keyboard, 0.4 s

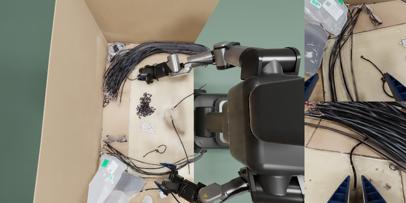R -75 1086 270, -78 61 -10, -13 -1 99, 17. L 51 966 -316, -78 57 25, 30 -1 95, 101. Camera 1096, 1 100 10, 100 -1 0

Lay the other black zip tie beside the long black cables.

R> x17
